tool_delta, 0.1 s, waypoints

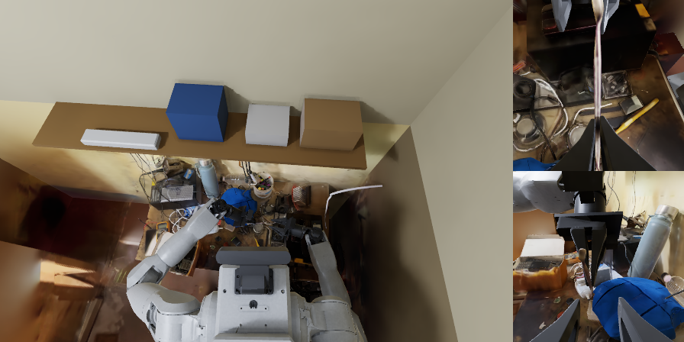R 53 1217 329, -96 1 28, 28 3 96, 31. L -38 1243 341, 76 61 -21, -27 1 -96, 4. Camera 1477, -2 89 45, 100 2 0

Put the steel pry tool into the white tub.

R504482494501505496499 L499501501500500499496
